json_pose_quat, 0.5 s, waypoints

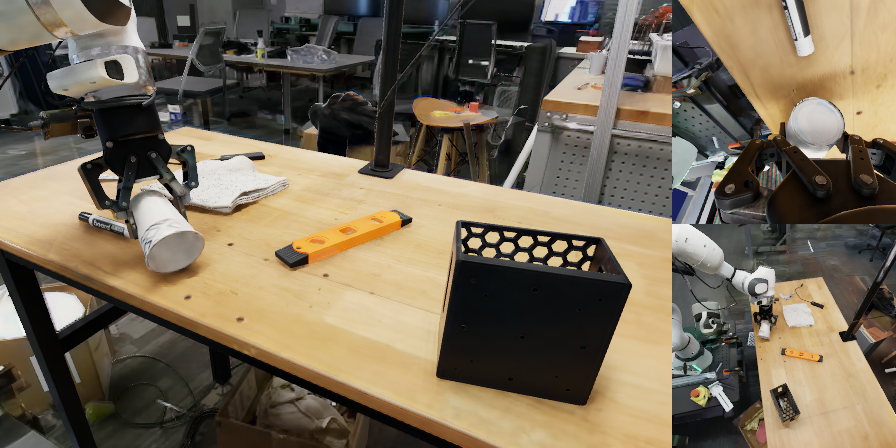R 413 85 52, -14 -37 -92, 94 -33 -1, 61. Camera 66 -368 327, 78 43 -45, 49 -87 3
{"arm": {"position": [0.413, 0.085, 0.052], "rotation": [0.112, 0.798, 0.567, -0.168], "gripper": 0.061}}

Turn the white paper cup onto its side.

{"arm": {"position": [0.433, 0.074, 0.038], "rotation": [0.232, 0.752, 0.518, -0.336]}}
